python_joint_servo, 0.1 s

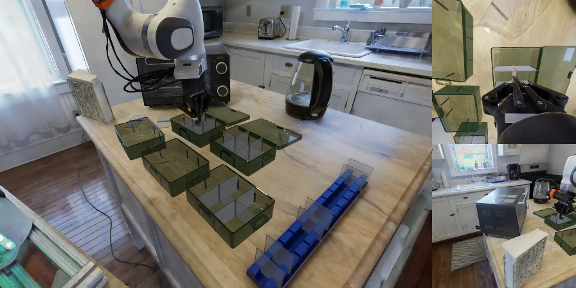R joints -47 22 30 -127 -18 147 103, 537 -157 46, 3 -1 -100, 96 -28 3, 2. Camera 9 -560 384, 71 45 -54, 52 -85 -4
arm.servo_j([-0.816, 0.377, 0.519, -2.219, -0.310, 2.558, 1.796])
arm.gripper.move(0.002)

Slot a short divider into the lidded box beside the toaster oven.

arm.servo_j([-0.813, 0.382, 0.517, -2.216, -0.313, 2.559, 1.799])
arm.gripper.move(0.022)
